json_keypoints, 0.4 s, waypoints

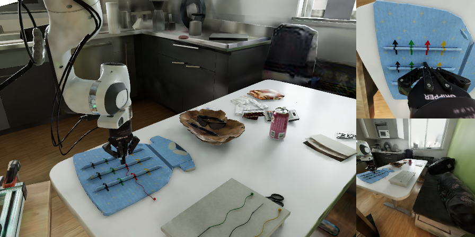R 378 297 21, -1 -1 -100, 98 21 -2, 1. Camera 277 -510 572, 32 84 -44, 93 -36 0
{"arm": {"points": [380.2, 297.7, 140.8, 368.3, 294.4, 21.0, 388.6, 298.8, 20.7]}}

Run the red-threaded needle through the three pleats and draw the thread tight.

{"arm": {"points": [375.0, 288.4, 145.1, 365.1, 286.2, 25.1, 384.7, 291.0, 25.1]}}
